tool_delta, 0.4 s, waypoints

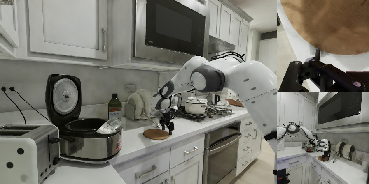R 220 381 983, 12 99 8, -39 -3 92, 86. Camera 385, 0 8 100, 100 -2 0

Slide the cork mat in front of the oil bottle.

R531500494503499501501
